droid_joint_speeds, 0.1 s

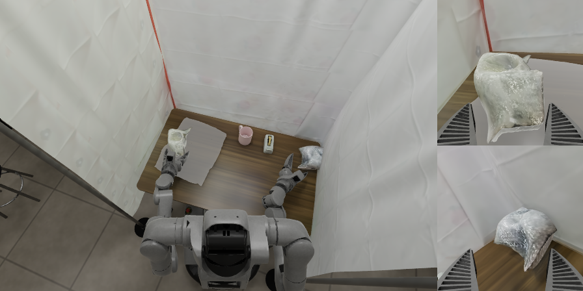R joints -108 -5 -2 -132 35 -1 -49, 433 -419 109, 73 -57 -38, -69 -62 -38, 119. L joints 95 2 -8 -132 7 48 -17, 531 270 61, 84 -6 -53, -10 -99 -5, 119. Camera -136 22 1375, 48 0 -88, 1 -100 0

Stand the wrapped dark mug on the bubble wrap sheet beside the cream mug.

[0.00, 0.00, 0.00, 0.00, 0.00, 0.00, 0.00, 0.00, 0.18, -0.02, -0.04, -0.08, -0.04, -0.24, -0.02, 0.00]
